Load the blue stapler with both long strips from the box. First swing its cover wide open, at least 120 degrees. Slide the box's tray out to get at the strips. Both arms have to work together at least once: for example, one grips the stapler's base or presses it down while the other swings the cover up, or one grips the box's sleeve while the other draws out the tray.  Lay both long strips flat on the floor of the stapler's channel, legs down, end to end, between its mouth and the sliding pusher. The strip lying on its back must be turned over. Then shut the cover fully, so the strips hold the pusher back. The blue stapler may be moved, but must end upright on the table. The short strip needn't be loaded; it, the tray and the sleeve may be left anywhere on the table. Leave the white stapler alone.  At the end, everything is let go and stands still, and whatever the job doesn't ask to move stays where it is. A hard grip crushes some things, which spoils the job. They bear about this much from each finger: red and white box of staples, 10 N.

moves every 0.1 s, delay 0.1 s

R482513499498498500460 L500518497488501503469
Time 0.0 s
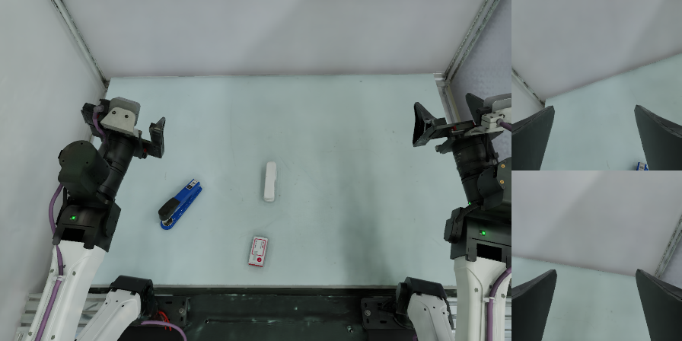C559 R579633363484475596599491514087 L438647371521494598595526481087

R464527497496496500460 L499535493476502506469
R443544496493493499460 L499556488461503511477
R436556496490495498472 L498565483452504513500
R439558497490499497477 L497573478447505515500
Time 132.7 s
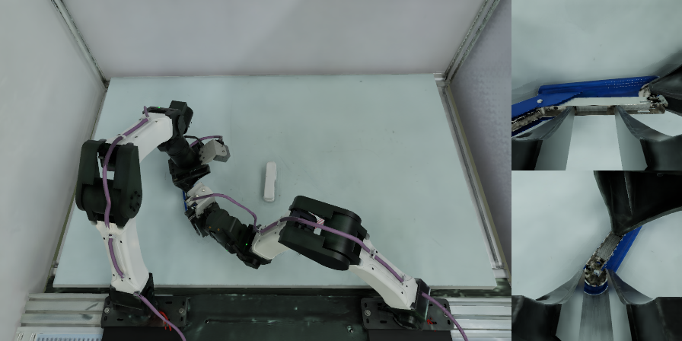C559 R448734357429523566568501573026 L445732375524597494525488404043

L498495501
L498492501
L499487501
L499482501
L499473502
L499466503
R500502499 L498458505504496500500
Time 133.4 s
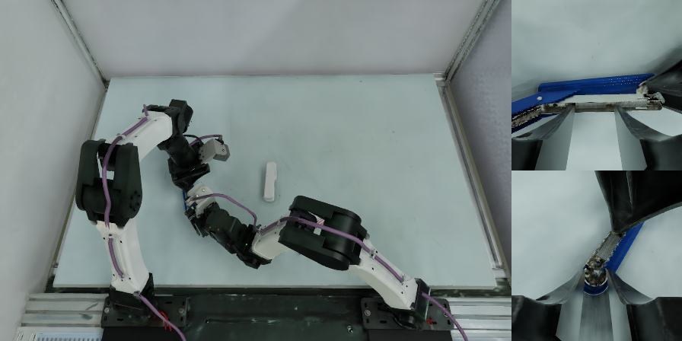C559 R448734357429523566568501573026 L445731375524597493525487404043

R501505499 L498452506505491500500
R501508499 L495452512508476499500
R502511500 L493454518510463499500
R502514500 L490460523512450498500
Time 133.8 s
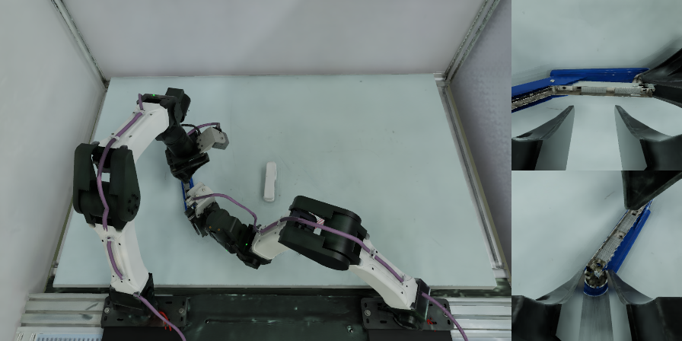C559 R447733357429522567568501573026 L445721377525597499534490407043

R502516500 L487464529514441498500
R502514499 L485470540517437499500
R502512499 L484475548518435499500
R502512499 L482486557519435499500
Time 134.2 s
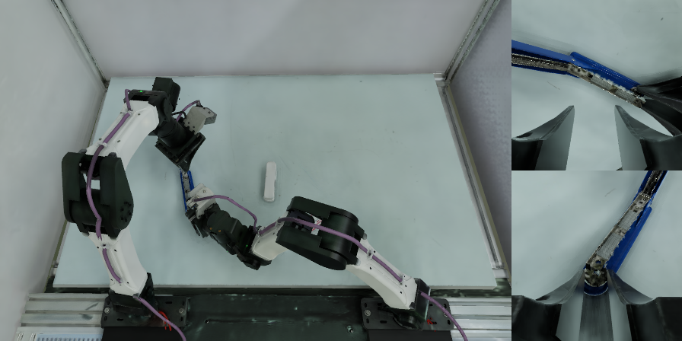C559 R447735357428521567568502573026 L443715382521596517575495434043

R503512500 L479493565519434499500
R503512500 L479498569519439499500
R503512500 L480503568518444500500
R503512499499500497500 L481502558516454500500
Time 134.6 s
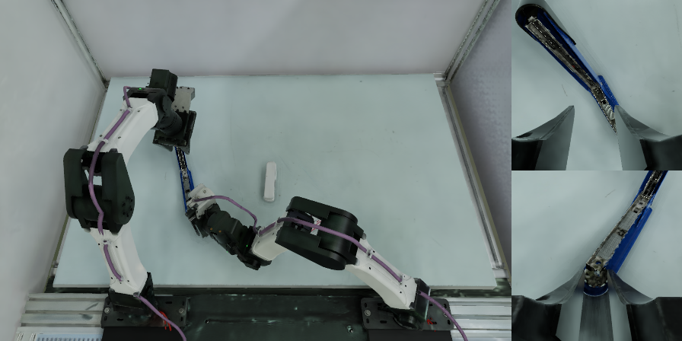C559 R447735357428520567568502573026 L440716395506594535599500485043

R503512499499500497500 L482497549515461501500
R503512499499500497500 L485490538513473501500
R503512499499500497500 L487487529511483502500
R503512499499500496500 L489487521509490502500
